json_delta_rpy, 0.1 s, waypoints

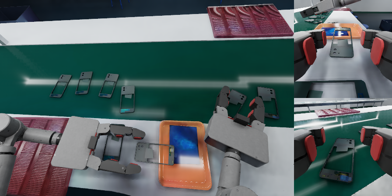R 584 -219 53, 88 -40 -26, -42 -91 -1, 106. L 324 204 58, -4 -97 -26, -100 5 -4, 106. Camera 250 113 615, 48 13 -87, 9 -99 -10

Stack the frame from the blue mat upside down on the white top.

{"right": {"rotation": {"roll": 0.0, "pitch": -0.2, "yaw": 0.1}}, "left": {"position": {"x": 0.8, "y": -2.6, "z": -3.7}, "rotation": {"roll": 0.8, "pitch": -0.1, "yaw": -0.1}}}
